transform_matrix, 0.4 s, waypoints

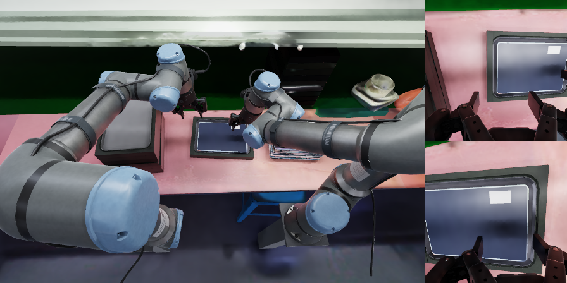R 393 -113 90, 1 17 -98, -6 -98 -17, 71. L 401 98 190, -1 -15 -99, -6 -99 15, 71. Camera -135 44 943, 48 -3 -87, -3 -100 2
right matrix: 0.998 -0.060 0.009 0.393 -0.060 -0.983 0.173 -0.113 -0.002 -0.173 -0.985 0.090; gripper: 0.071
left matrix: 0.998 -0.056 -0.012 0.401 -0.057 -0.987 -0.148 0.098 -0.004 0.149 -0.989 0.190; gripper: 0.071

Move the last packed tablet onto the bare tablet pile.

right matrix: 0.999 -0.047 0.007 0.393 -0.048 -0.984 0.173 -0.112 -0.001 -0.174 -0.985 0.090; gripper: 0.070
left matrix: 0.997 -0.072 -0.013 0.404 -0.073 -0.983 -0.171 0.049 0.000 0.171 -0.985 0.099; gripper: 0.070
